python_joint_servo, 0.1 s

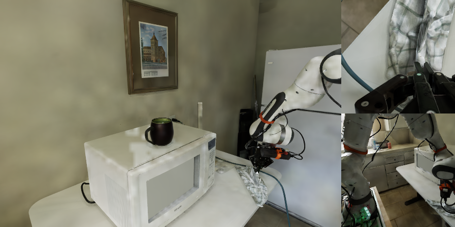R joints -18 27 -10 -126 32 161 -8, 515 -281 72, 18 2 -98, 74 66 15, 8. Camera 224 725 628, 67 -71 -23, -73 -68 -2
arm.servo_j([-0.309, 0.469, -0.174, -2.194, 0.559, 2.802, -0.144])
arm.gripper.move(0.008)

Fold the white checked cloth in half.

arm.servo_j([-0.443, 0.475, -0.075, -2.214, 0.676, 2.830, -0.307])
arm.gripper.move(0.000)
